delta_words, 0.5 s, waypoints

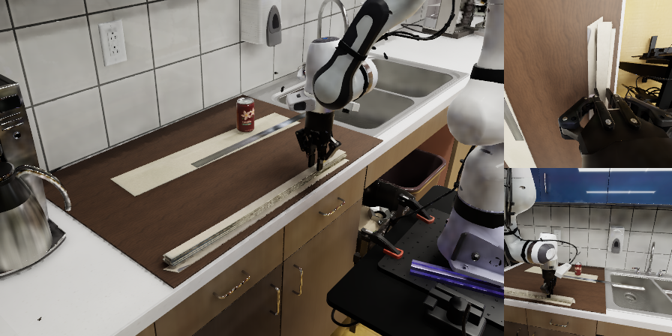R 174 655 1163, -1 100 -1, 74 0 -68, 24. Camera 881, 0 50 87, 100 0 0

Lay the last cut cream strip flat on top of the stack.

R up 1 tipaway 0 open 40
